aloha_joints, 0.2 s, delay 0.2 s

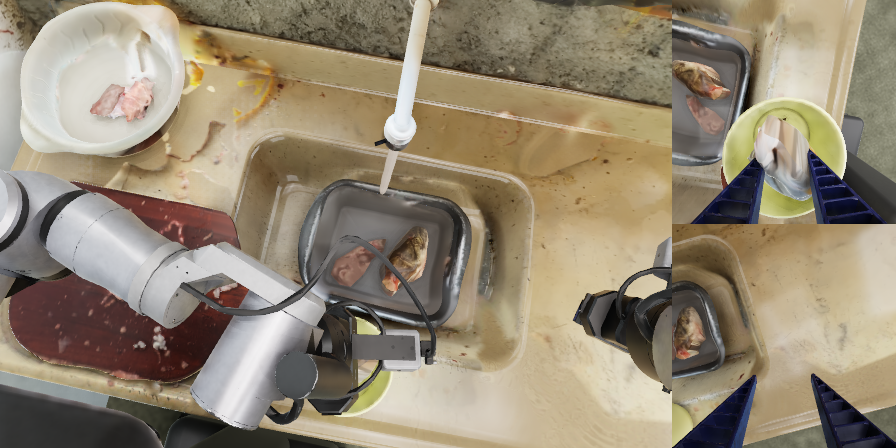R joints -60 -119 57 -101 -110 69 -71, 316 -504 280, 24 -7 -97, -25 -97 1, 57. L joints -103 13 -65 -98 84 78 57, 208 -203 232, 1 -36 -93, -98 -21 7, 40. Camera 198 -178 962, 26 4 -97, 20 -98 1
[-1.805, 0.233, -1.136, -1.715, 1.464, 1.355, 0.997, 0.39, -1.046, -2.073, 1.001, -1.768, -1.922, 1.209, -1.238, 0.55]

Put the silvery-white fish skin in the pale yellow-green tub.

[-1.701, 0.198, -1.264, -1.709, 1.349, 1.253, 1.026, 0.00, -1.046, -2.073, 1.001, -1.768, -1.922, 1.209, -1.238, 0.55]
